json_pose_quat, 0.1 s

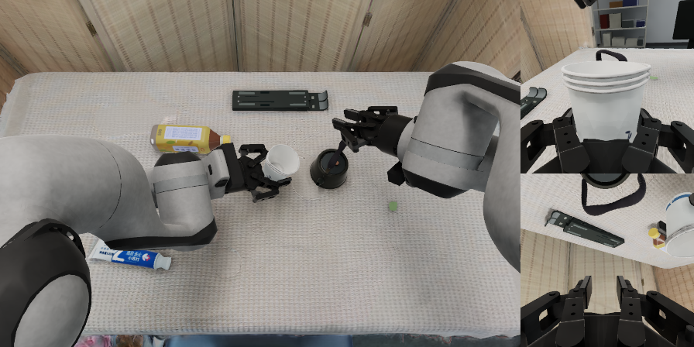R 578 -238 221, 65 53 -54, -60 80 6, 30. L 530 -103 99, 22 -93 -30, -98 -20 -8, 58. Camera 197 -29 856, 39 -3 -92, -7 -100 0
{"right": {"position": [0.578, -0.238, 0.221], "rotation": [0.446, -0.264, 0.837, 0.177], "gripper": 0.030}, "left": {"position": [0.530, -0.103, 0.099], "rotation": [0.348, 0.610, -0.526, 0.480], "gripper": 0.058}}

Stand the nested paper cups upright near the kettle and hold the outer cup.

{"right": {"position": [0.578, -0.238, 0.222], "rotation": [0.446, -0.264, 0.837, 0.178]}, "left": {"position": [0.558, -0.116, 0.094], "rotation": [0.345, 0.635, -0.453, 0.522], "gripper": 0.057}}
